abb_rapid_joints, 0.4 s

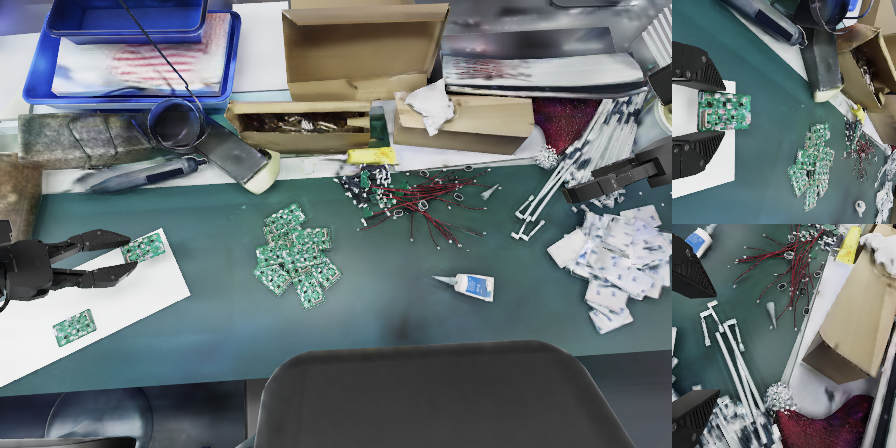R joints -46 -89 52 -104 -76 67 32, 358 -411 106, 5 38 -92, 43 -84 -33, 91. L joints 13 96 -42 -83 57 -36 -47, 300 399 55, 26 -71 -65, -93 -38 4, 43. Camera 140 29 777, 26 -2 -97, -6 -100 0
T_ROB_R: MoveAbsJ [-46.4,-89.2,52.0,-104.2,-76.5,66.6,32.3], vmax, fine, tool0;
T_ROB_R: g_MoveTo 90.7;
T_ROB_L: MoveAbsJ [12.6,95.8,-42.2,-83.3,57.3,-36.4,-46.9], vmax, fine, tool0;
T_ROB_L: g_MoveTo 43.2;

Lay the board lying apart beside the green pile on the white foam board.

T_ROB_R: MoveAbsJ [-48.4,-84.6,55.6,-102.8,-34.9,71.4,66.0], vmax, fine, tool0;
T_ROB_R: g_MoveTo 91.2;
T_ROB_L: MoveAbsJ [12.4,89.8,-41.7,-76.2,53.8,-37.9,-48.0], vmax, fine, tool0;
T_ROB_L: g_MoveTo 29.7;
